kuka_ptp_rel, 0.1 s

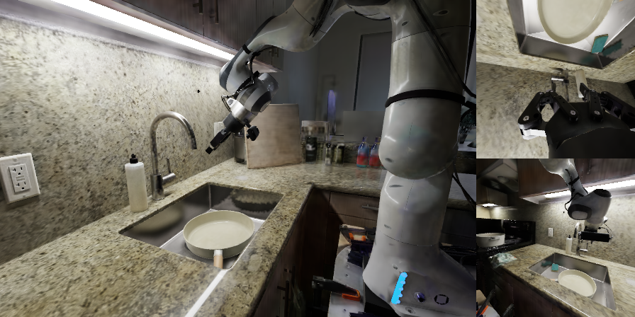R joints -18 4 -2 -128 69 155 -93, 614 -187 206, 65 17 -74, -26 97 -1, 64. Camera 122 563 384, 43 -87 -23, -90 -44 -1

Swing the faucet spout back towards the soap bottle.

PTP_REL {A1 0.45, A2 -0.82, A3 2.09, A4 -0.85, A5 -4.96, A6 2.16, A7 8.34}
GRIP(64.0)
